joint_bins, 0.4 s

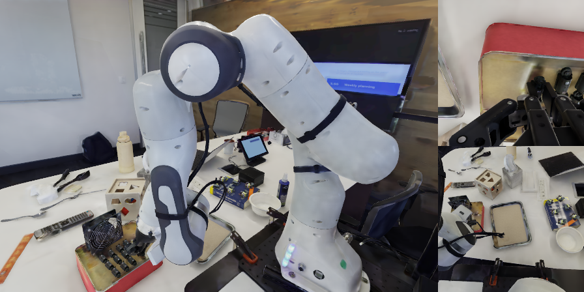R joints 57 49 -15 -142 8 210 31, 412 267 82, 40 6 -91, -15 99 0, 14. Camera -131 487 664, 65 -68 -35, -70 -71 6

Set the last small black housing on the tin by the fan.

128 128 128 128 128 128 128 0
